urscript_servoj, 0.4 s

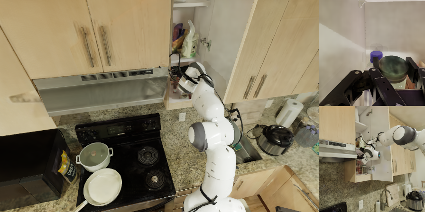R joints -19 24 18 -77 117 162 56, 869 -70 851, 97 23 -1, 23 -97 -1, 44. Camera -218 289 1463, 74 -16 -65, -21 -98 0
servoj([-0.3382, 0.4150, 0.3118, -1.3504, 2.0492, 2.8211, 0.9757])
rq_move(126)

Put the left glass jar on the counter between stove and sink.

servoj([-0.3359, 0.4224, 0.3124, -1.3388, 2.0440, 2.8268, 0.9791])
rq_move(243)
